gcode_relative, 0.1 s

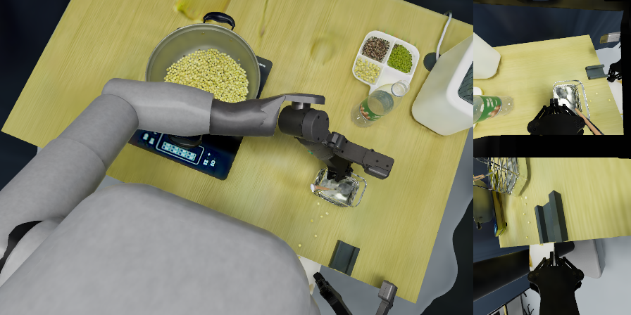R 48 -274 -23, 47 61 -64, -14 -67 -73, 3. L 314 -226 100, -5 -64 -77, -100 8 0, 2. Camera 133 -8 887, 14 6 -99, 37 -93 0

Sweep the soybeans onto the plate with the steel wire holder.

T1 G91 G1 X-0.1 Y-2.0 Z-0.2 A0.0 B0.0 C0.0 S0.0
T2 G91 G1 X-0.2 Y0.0 Z-1.7 A0.0 B0.0 C0.0 S0.0
